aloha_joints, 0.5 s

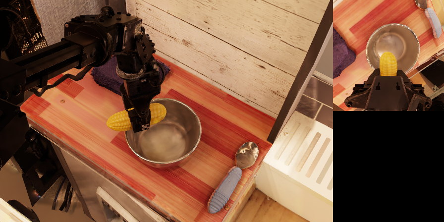R joints 9 9 23 -6 64 48, 283 29 79, -8 -10 -99, -59 -80 13, 30. Camera 40 -190 595, 45 31 -84, 57 -82 0
[0.162, 0.163, 0.399, -0.109, 1.113, 0.838, 0.53]

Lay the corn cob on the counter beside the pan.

[0.403, 0.203, 0.414, -0.068, 1.066, 1.172, 0.00]
